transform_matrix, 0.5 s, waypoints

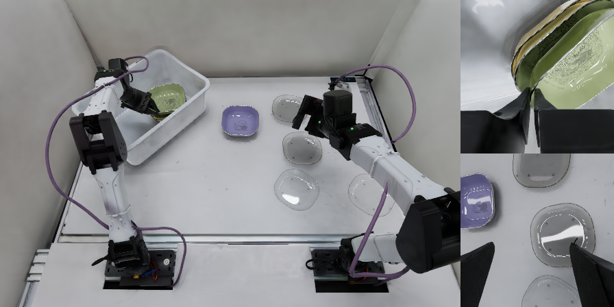R 384 -211 182, 80 6 -59, -14 -95 -29, 83. L 531 323 78, 36 -16 -92, 83 -41 39, 6. Camera -124 22 856, 51 2 -86, 0 -100 -2
right matrix: 0.579 -0.136 0.804 0.384 -0.313 -0.948 0.065 -0.211 0.753 -0.289 -0.591 0.182; gripper: 0.083
left matrix: 0.439 0.825 0.355 0.531 0.898 -0.407 -0.165 0.323 0.008 0.392 -0.920 0.078; gripper: 0.006

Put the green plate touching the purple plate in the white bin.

right matrix: 0.578 -0.136 0.804 0.384 -0.313 -0.948 0.065 -0.211 0.753 -0.289 -0.591 0.182; gripper: 0.079
left matrix: 0.444 0.834 0.328 0.526 0.896 -0.411 -0.167 0.323 -0.005 0.369 -0.930 0.071; gripper: 0.000
